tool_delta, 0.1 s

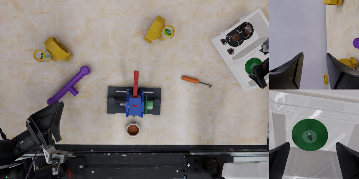R 492 730 -1, -28 92 29, 73 1 68, 89. L -211 580 -120, 85 11 52, -1 98 -19, 45. Camera 783, 3 99 -11, 100 -3 0

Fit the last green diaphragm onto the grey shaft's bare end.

R501495519502502497501 L500500500500500500501
